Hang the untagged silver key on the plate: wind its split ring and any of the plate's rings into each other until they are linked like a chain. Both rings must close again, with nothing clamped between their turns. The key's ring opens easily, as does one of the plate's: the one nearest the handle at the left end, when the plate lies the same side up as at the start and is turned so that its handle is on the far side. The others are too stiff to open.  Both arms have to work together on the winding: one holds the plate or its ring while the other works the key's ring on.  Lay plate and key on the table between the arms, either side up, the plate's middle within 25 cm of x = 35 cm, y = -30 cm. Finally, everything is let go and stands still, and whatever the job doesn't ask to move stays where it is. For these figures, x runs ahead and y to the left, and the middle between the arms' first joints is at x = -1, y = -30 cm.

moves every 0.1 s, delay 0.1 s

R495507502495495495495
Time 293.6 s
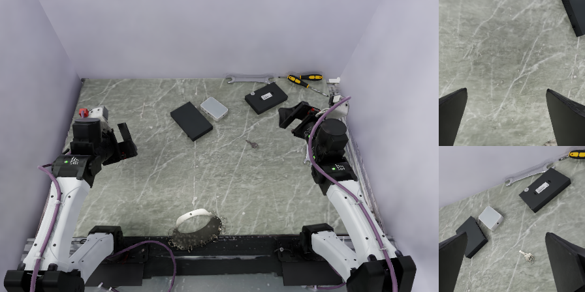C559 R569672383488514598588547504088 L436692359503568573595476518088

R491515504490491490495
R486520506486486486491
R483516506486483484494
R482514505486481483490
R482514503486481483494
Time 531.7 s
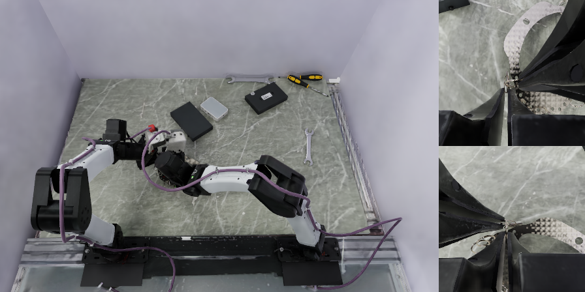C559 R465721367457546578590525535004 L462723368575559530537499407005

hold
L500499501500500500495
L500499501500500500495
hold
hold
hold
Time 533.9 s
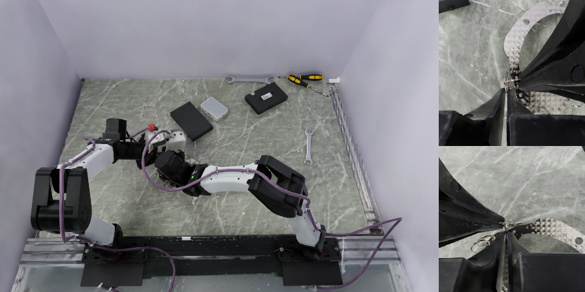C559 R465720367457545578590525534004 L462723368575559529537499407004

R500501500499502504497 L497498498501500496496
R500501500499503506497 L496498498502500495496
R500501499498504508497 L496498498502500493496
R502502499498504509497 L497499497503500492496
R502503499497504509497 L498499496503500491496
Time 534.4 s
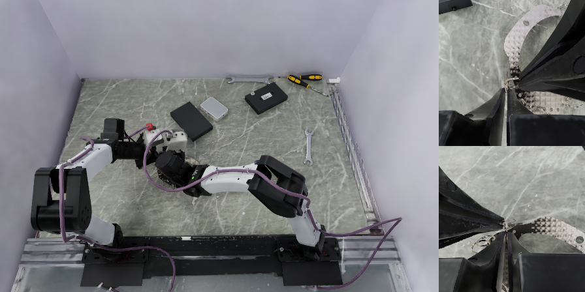C559 R465720368457544579590529533004 L461722369576558530538498407004

R503505498497504509497 L499501496504500491496
R502504498497504510497 L499500497504499491496
R502504498497504510497 L499499498505499491496
R502503499497504510497 L499498499505499491496
R500502499497504509497 L499497499505499491497
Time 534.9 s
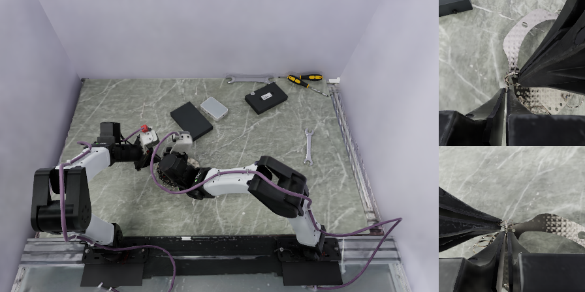C559 R466720367456540580588539528004 L461723368580551532539496408004

R500501499497503509497 L499497499505499491497
R499501498498502507497 L499497499504500493497
R500502499498501505497 L499498498504500494497
R500502498499500503497 L500498498503500496497
R500503498 L500499498502500496497
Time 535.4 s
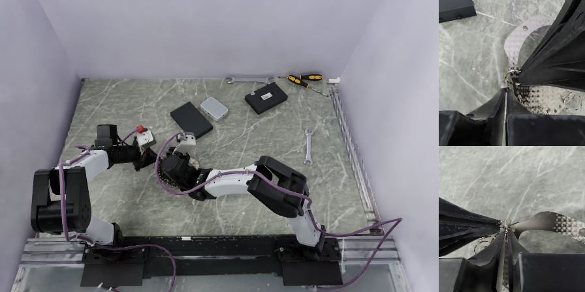C559 R466720368456538582586545525004 L460722368582545534540496408003

R500504497 L500500497502500497497
R500503497 L500500497
R500503498 L500500497
R500502498 L500499498
L500499498
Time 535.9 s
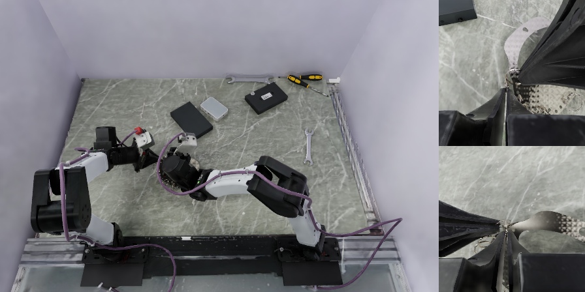C559 R466721368456538582585547524004 L460722368584542535540497408003

hold
hold
hold
hold
hold
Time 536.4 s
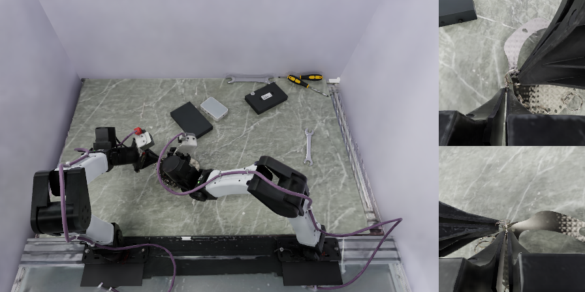C559 R466721368456538581585547524004 L460722368584542535540497408003

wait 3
R500501500499501502497 L500500499499501499497
R500501500499502505497 L500500499500501497497
R501501499498504507497 L500500499500501495497
R501500500498505510497 L500500500500501494497
R501499500497506511497 L500501500501502493497
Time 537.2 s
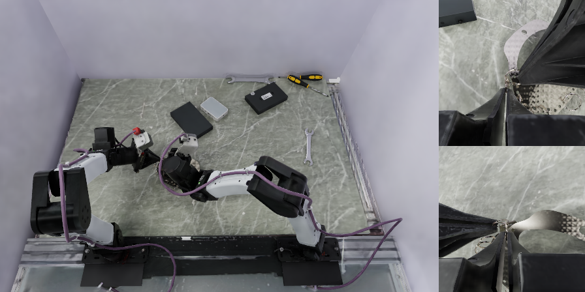C559 R466721367455537581584550523004 L460721368584541535540497408003

R501500500497507512497 L501501501501502492497
R501500501497508512497 L501501501501503492497
R502500501498509512497 L501501501502503492497
R502500501498510512497 L501501501502502492497
R501501501498510513497 L501501501502502491497
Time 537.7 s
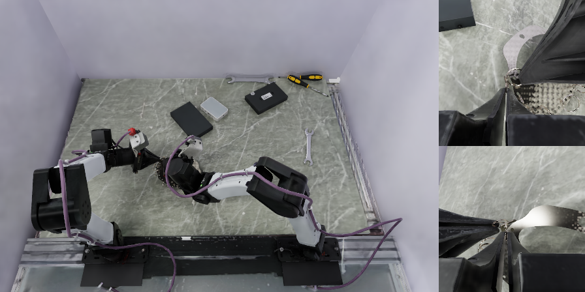C559 R466721367455534583577562515004 L460721367588533534538494408003

R501502501498510512497 L501502502501502492497
R501502501498510512497 L501502502501502492497
R500503501498509511497 L501503502500502493497
R500504501498509511497 L500503501500501494497
R500506500499507507497 L500504501500501496497
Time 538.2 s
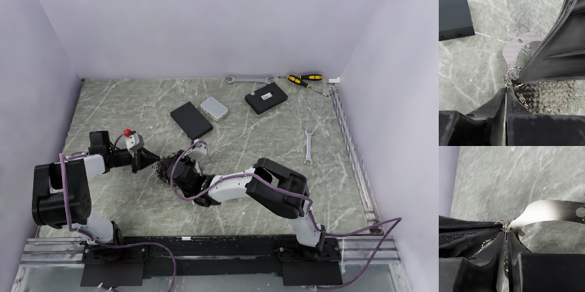C559 R467720367459531586569572507004 L460720367591524533536492407003

R499507500499505505497 L500505501
R499509501500503502497 L500506501
R499510500 L500507501
R499510500 L499506500
R499510500 L499505500
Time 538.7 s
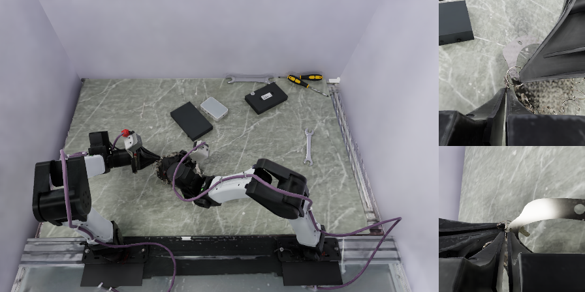C559 R467719367460530587565576504003 L460720368593520532534492406003

R499509500 L499503500
R500508500 L499503500
R501507500
R501505500
R501504500
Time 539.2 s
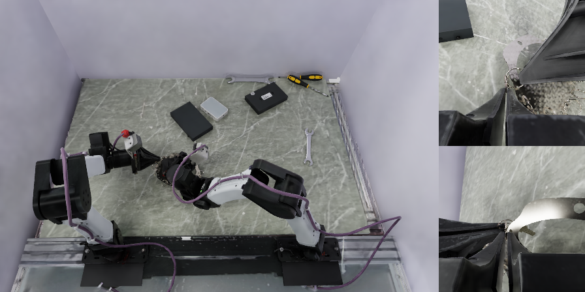C559 R466720367461528587564577504003 L460721368592520532535491407003

R501503500
R501502500
hold
hold
hold
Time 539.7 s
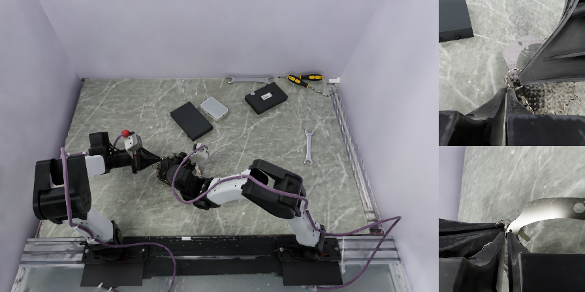C559 R466721367461529587564576504003 L460721368592521532535491407003

hold
hold
hold
hold
hold
hold
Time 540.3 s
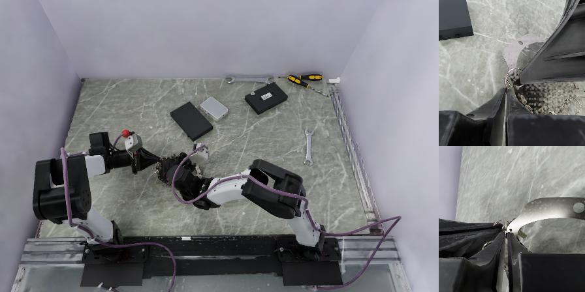C559 R467722367461530587565576503003 L460721367592521532535490407003

R499498501
R499498501
R499498501 L500499501501500500514
R499498501 L500499501501500500506
R499498501 L500499501
R499498501
R499497501
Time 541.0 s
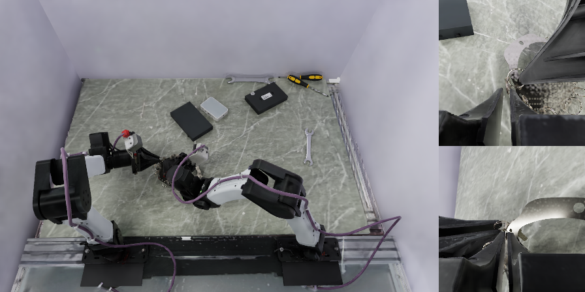C559 R467722366461530587566575503003 L460721368592522533535490407009

R499497501
R499497501
R499498501 L498498498
R499498501 L496498497
R499498501 L493497496
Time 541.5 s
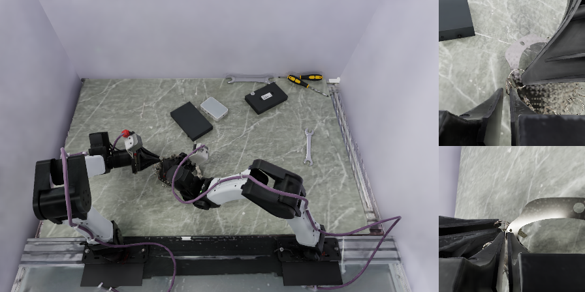C559 R467722366461530587566575503003 L460721368592521533535492407008

R499497501 L490496495
R499497501501500499497 L492494496498502502500
R499497500501500497497 L495491498498504505500
R499497501502500494497 L499490498496505509500
R499497501503499492497 L500494496493505512500
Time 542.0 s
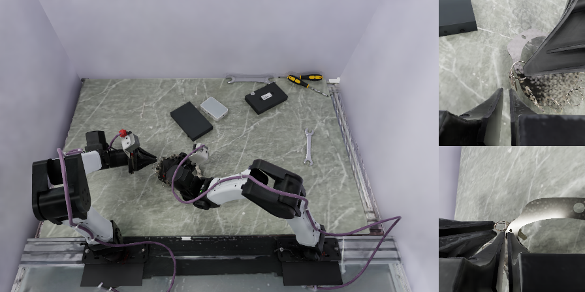C559 R467722367461530587566575503003 L457721368591524533535492407008

R500498500503499490497 L500496494491505515500
R501500500503499488497 L502496493490506517500
R502500499504499487497 L503495493490507518500
R502500499504499486497 L503496493489507519500
R503501498504500485497 L503498492488506520500
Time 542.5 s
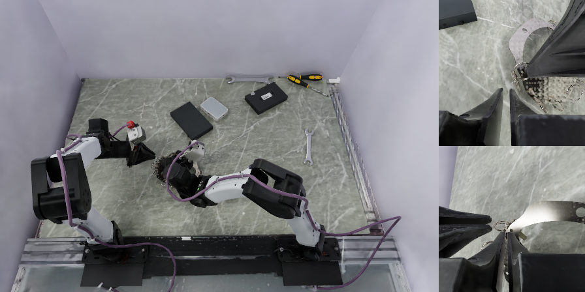C559 R466720367462531587572569507003 L456718370587542526531493405008

R503500499504500485497 L502500492488505520500
R503501499504500486497 L502503491488505519500
R504502499504500486497 L501503492487504518500
R504503500504501487497 L500504493487503516500
R504503500503501488497 L500504493488503515500
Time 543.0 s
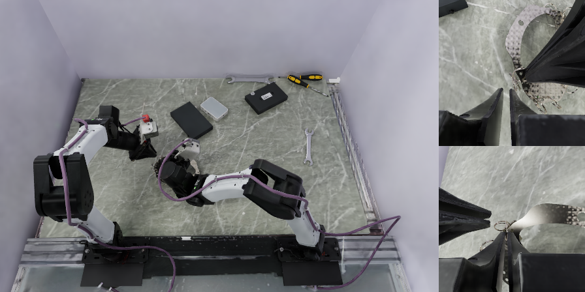C559 R465719367463532587580559512003 L458717370577562516526493404008

R504504500503501490497 L499504491489501511500
R505505499502501492497 L499503491491500507500
R505505499501502494497 L499502492493499504500
R505504499501502495497 L500501494494499502500
R504504499501502496497 L501500495495500501500
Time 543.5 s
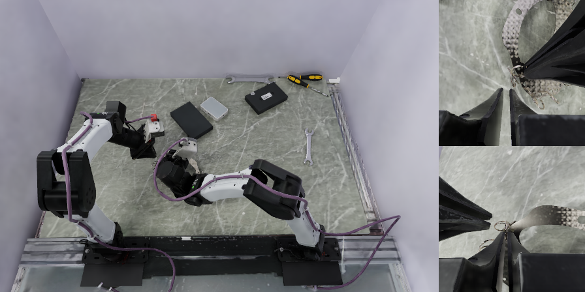C559 R465719367465533588583554513003 L458718370570570511525491404008

R503503499501502497497 L502499495495500500500
R503502500 L502499496496500500500
R502501501 L502499497497500500500
L501500498
hold
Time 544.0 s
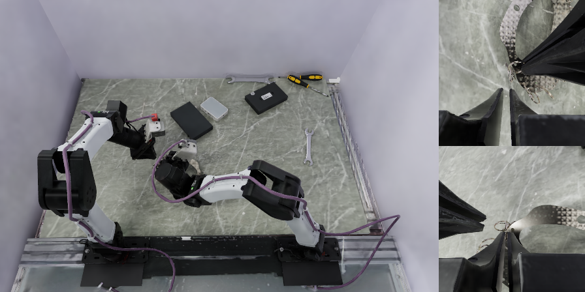C559 R466720367467534588585551512003 L458718368570571509525487404008

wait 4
L501500501500499497500
L501502501500498494500
L502503500499497490500
L503504500498497487500
L505505498498497485500
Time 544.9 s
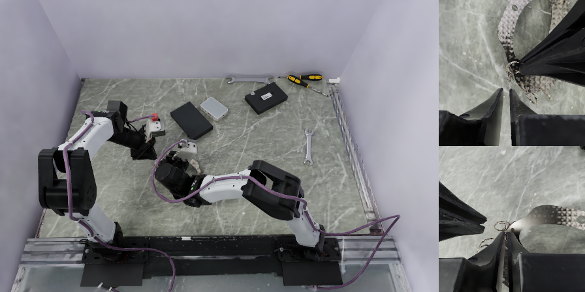C559 R466720367468533588586550512003 L458718368571570508526485405008

L505506497498496484500
L507505496498497484500
L507504498499497483500
L506502499499497486500
L505502498500498489500
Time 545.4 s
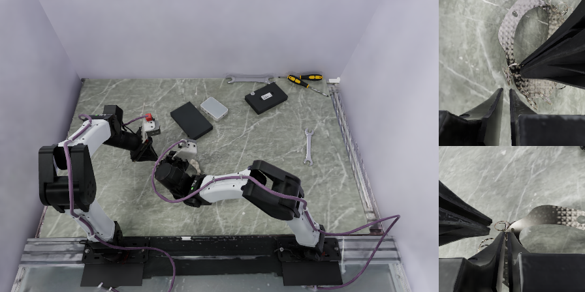C559 R466720367468533588586550512003 L459720368579561509527478406008

L504500497500499492500
L504499498500499493500
L503500497500499494500
L503500497500499494500
L502501497500499495500
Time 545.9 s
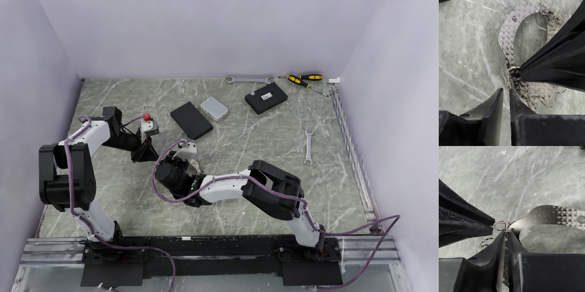C559 R466720367468533588586550512003 L459720368581557509527477406008

L501500498500499497500
L501499500
hold
hold
hold
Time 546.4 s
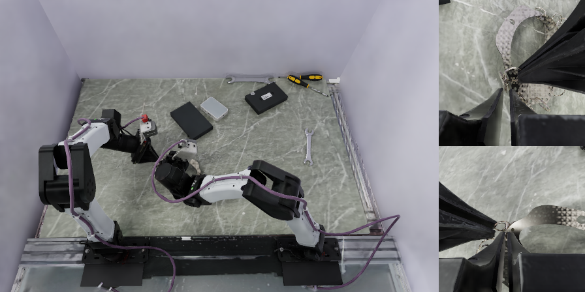C559 R466720367468533588586550512003 L460721368583554510527476407008

hold
L501500500
hold
L502501501
L503502501
L502501501
hold
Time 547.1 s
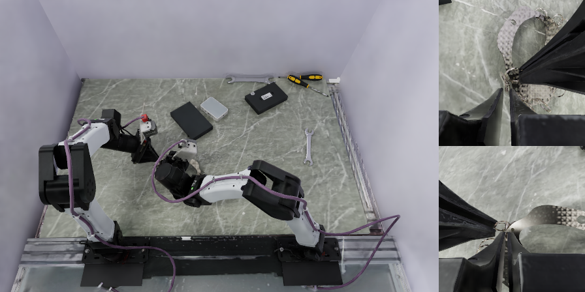C559 R466720367468533588586550512003 L460721368583554510528475407008

hold
hold
L502501500
L502501500
L503502500
L504502500
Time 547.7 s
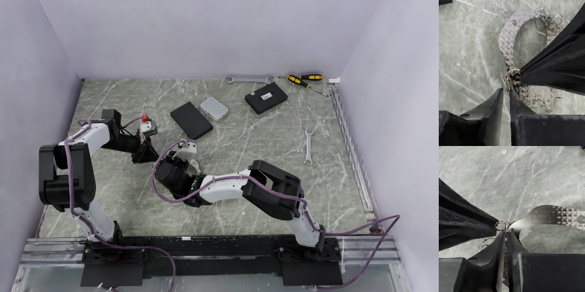C559 R466720367467533588585551512003 L460721368583554511528475407008

L503502500
hold
hold
hold
hold
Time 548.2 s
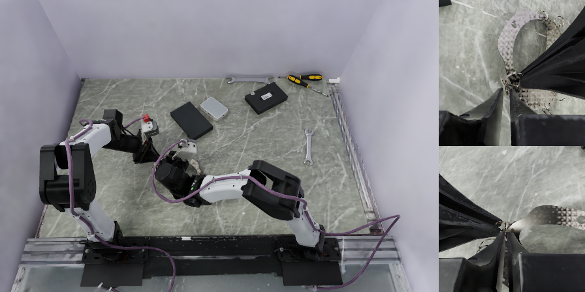C559 R466720367467533588585551512003 L461721368584554511528476407008

L498500499500501500500
L497500499499500499500
L496500499499500497500
L495500500499500496500
L496500500499500496500
L497500499499501496500
L498500500499501497500
L498500500499501497500
L498499500499500497500
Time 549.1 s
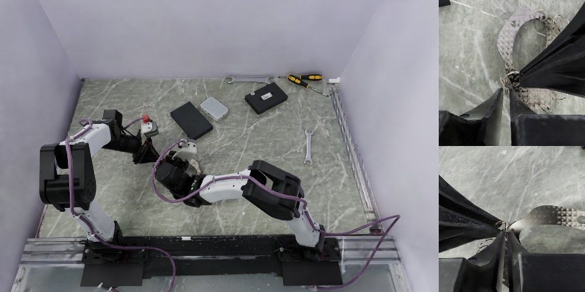C559 R466720367467533588585551512003 L461722368584553510527476407008

L499499501499500497500
L500497502
L500496502
L500497502
L500497502
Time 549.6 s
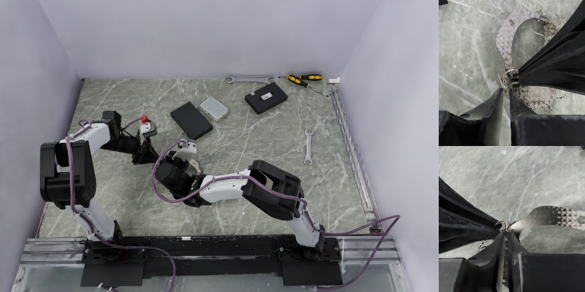C559 R466720367467533588585551512003 L460722367585551509526474407008

L500499502
hold
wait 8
L499500501500500501491
L500500501500500501491
hold
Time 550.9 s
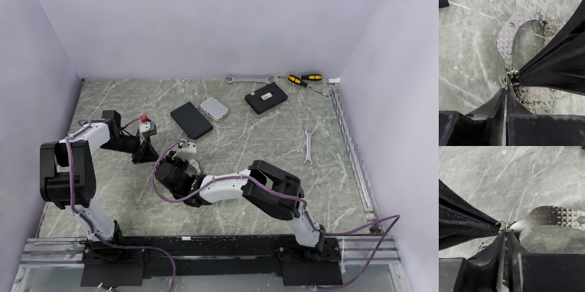C559 R466720367467533588585551512003 L460721368586551509526474407004

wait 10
R500501500499500501497 L499501500501499499498
R501501500499501503497 L499501500501499498498
R501501500498501506497 L499501500502498496498
R501502499497501508497 L500501500503498495498
R501502499496502510497 L500501500504497493498
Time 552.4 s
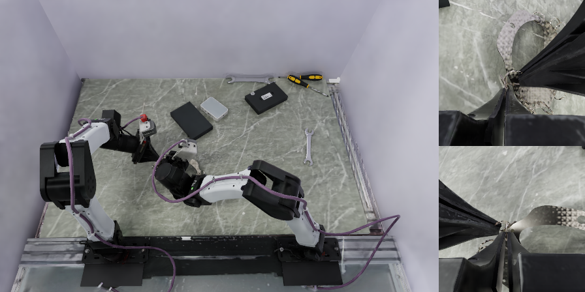C559 R466720367467533588585551512003 L460721368585551509526473407002

R501503498496502512497 L500501499505497491498
R501503498495502513497 L500500499505497490498
R502503498495502514497 L500498500506497490498
R503503499495502514497 L501497501507497490498
R503502499495502513497 L502496501507497490498
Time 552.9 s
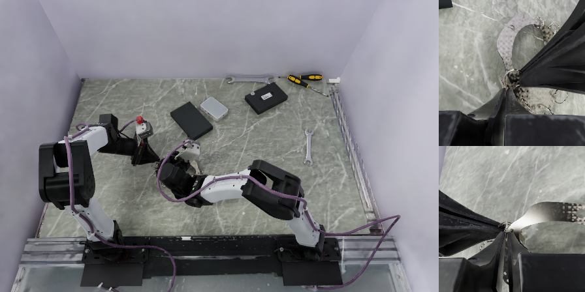C559 R465720367466533588579561508003 L460722368588546513528473408002

R503502499496502513497 L502495501507497490498
R503501499496501512497 L501494501508497490498
R503501498496501512497 L501493501508497490498
R503501498496501511497 L501493500507498491498
R503500498497501508497 L501493500506499493498
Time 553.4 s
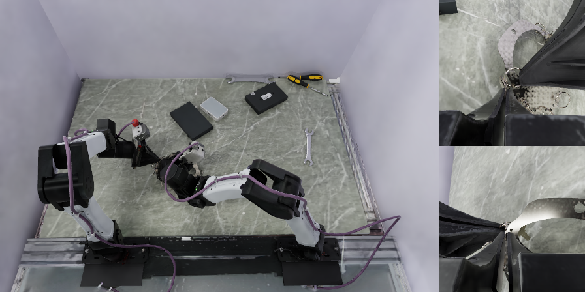C559 R466721367464532588571570503003 L460723368591538518529474408002

R503500498498500506497 L502493500506499494498
R503500497498499503497 L502494499505499495498
R503501496 L501494499504499496498
R502501496 L501494499503500496498
R503500497 L502495499502501497498
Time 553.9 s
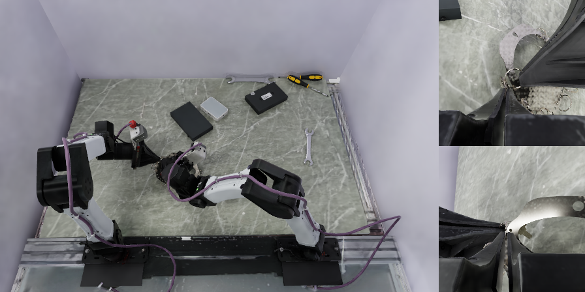C559 R465721367464532588566575501003 L460722368592534521530476408002

R503500497 L502496499
R502500497 L502497499
R501500498 L501498499
R501502499
R501502499
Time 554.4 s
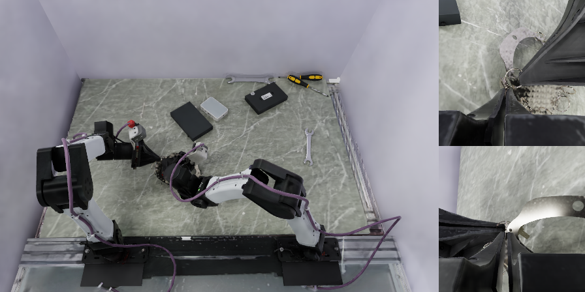C559 R466721367463531588565576500003 L460721368593531521529476407002

R501502499
R501502499
R501502500
R501503500
R501503500
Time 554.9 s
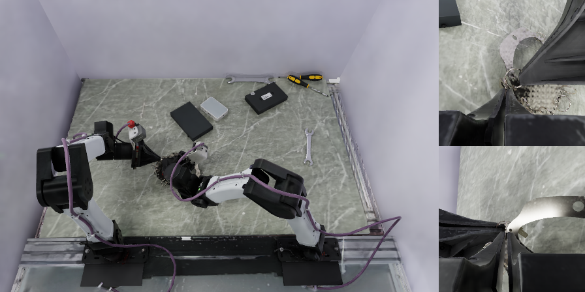C559 R466721367463532587565576500003 L460721368593531521528477407002

R501502500
R501502500
R501502500
R501502500
R501502500500501501497 L500500500499499499498
R500502500499501503497 L500500500500498498498
R501503500498501505497 L500500500500498497498
R501503501497501506497 L500500500501498495498
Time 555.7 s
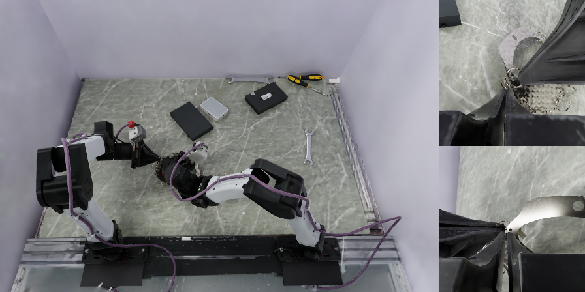C559 R466721367463532587565576500003 L460721368593531521529477407002

R501502501497502508497 L500499501501498494498
R500501501497502509497 L500498502503497493498
R500500501497502510497 L501496504504497492498
R500500502497502511497 L501495505505497491498
R500497503497502512497 L501494506505498491498
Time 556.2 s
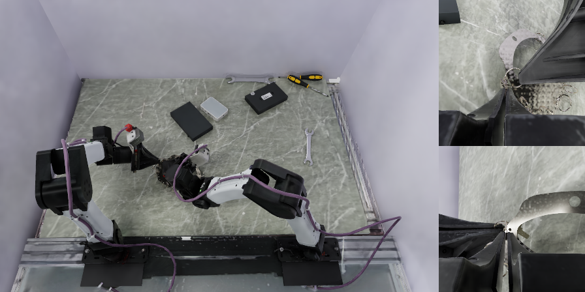C559 R467723366461534586561579496003 L460723366593528524531476408002

R499496504497503513497 L500495506505498491498
R499496504497503513497 L500494506505498492498
R499496504497503513497 L500494506505498492498
R499497504497502513497 L500495506505498492498
R499496504497502513497 L500494506506498493498
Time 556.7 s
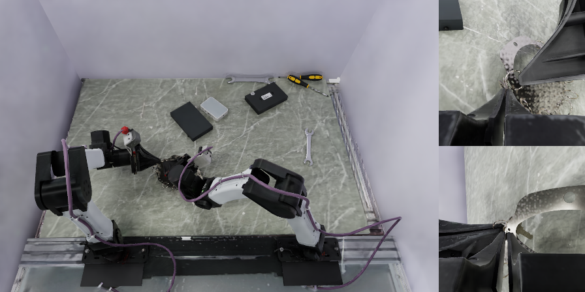C559 R467723365460534585554584491003 L460723367594520527532475408002

R498496503498502512497 L499494506506498493498
R498496504498502511497 L499494506505499494498
R498496504499502509497 L499494506504500496498
R498497503499501507497 L500495506504500497498
R499499502500501505497 L500497505503500498498
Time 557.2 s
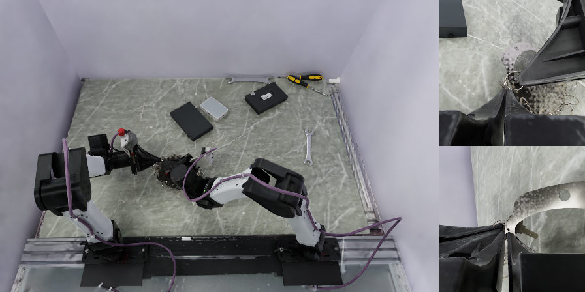C559 R467723366458533585545589487003 L460722367594512531533477409002

R499500501500500503497 L500499503
L500499503
R499502500 L500501502
R499503500 L500502501
R499503500 L500502501
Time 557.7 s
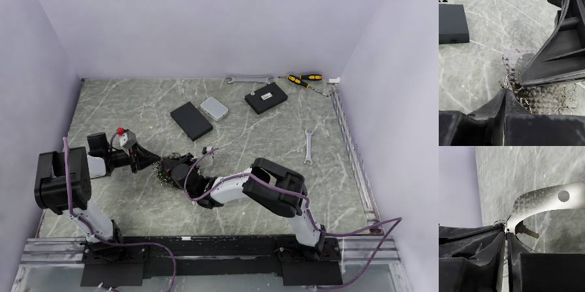C559 R467722367458531585541590487003 L460720368595509531532478408002

R499503499 L499502500
R499503499 L499503500
R499504499 L499503500
R499504500 L500503500
R499503500 L500503500
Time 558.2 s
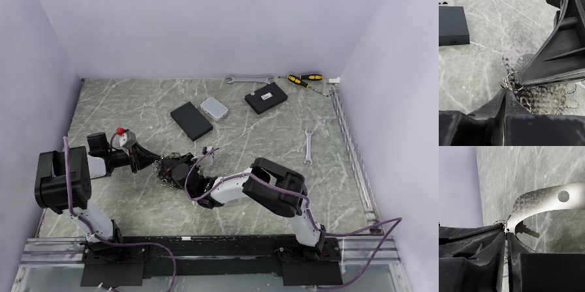C559 R467722367458531585541590487003 L460720368595509531532479408002

R500503500 L500503500498500501514
R500503500 L500503500498500501509
R500503500 L500502500498500501508
R501499502
R502496503
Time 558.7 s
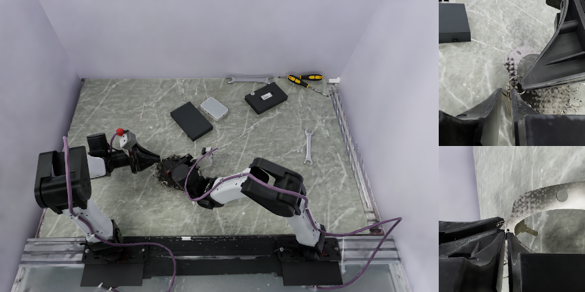C559 R466724366456533583542590487003 L460721368594510531533479408011

R502495503
R502495503
R501496502
R501495503
R501494503
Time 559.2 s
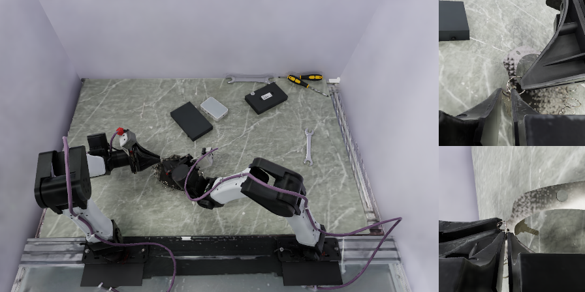C559 R466724366456533584542590487003 L460721368595511531533477408011

R500494503
R499494501
R499494501
R499495501
R499495501
